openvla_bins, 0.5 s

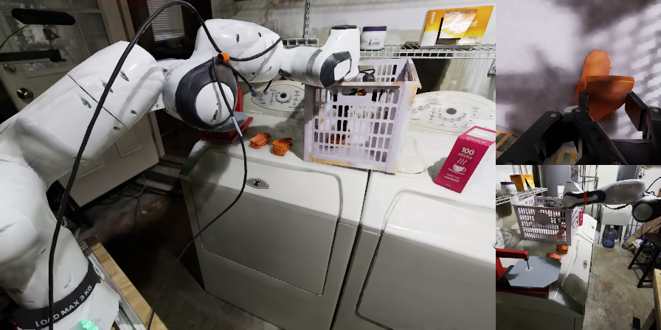R 331 -113 857, 23 73 64, -26 68 -69, 43. Camera 449, -4 -85 -52

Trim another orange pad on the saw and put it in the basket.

128 127 128 129 128 128 11
